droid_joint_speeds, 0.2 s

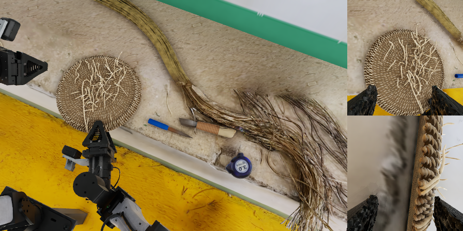R joints 76 165 108 51 48 -89, 278 276 -5, 88 46 -7, 3 8 100, 56. L joints 36 83 67 -51 38 21, 321 422 176, 61 -32 -73, -4 -93 37, 55. Camera 153 2 749, 30 13 -94, 40 -92 0

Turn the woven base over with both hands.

[-0.03, 0.05, 0.12, -0.07, -0.03, 0.00, 0.40, 0.00, 0.00, 0.00, 0.00, 0.00, 0.00, 0.41]
